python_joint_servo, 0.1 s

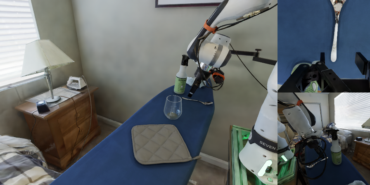R joints -21 -4 -20 -158 43 167 -80, 325 -291 39, 32 -2 -95, 1 100 -2, 56. Camera 200 592 437, 43 -80 -42, -88 -47 -1
arm.servo_j([-0.361, -0.077, -0.346, -2.762, 0.745, 2.917, -1.400])
arm.gripper.move(0.056)

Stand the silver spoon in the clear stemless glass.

arm.servo_j([-0.332, 0.020, -0.349, -2.708, 0.898, 2.930, -1.533])
arm.gripper.move(0.034)
